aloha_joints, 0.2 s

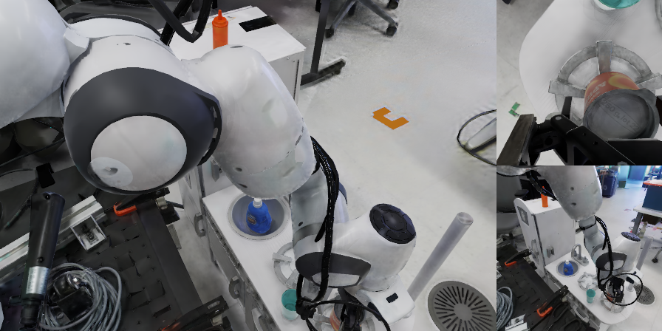R joints -4 73 -11 -84 22 154 14, 613 -159 62, -2 0 -100, 66 75 -1, 82. Camera 300 -343 868, 29 60 -74, 90 -43 0
[-0.062, 1.279, -0.197, -1.458, 0.387, 2.687, 0.250, 0.93]

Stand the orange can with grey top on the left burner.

[-0.077, 1.321, -0.187, -1.404, 0.393, 2.701, 0.250, 0.47]
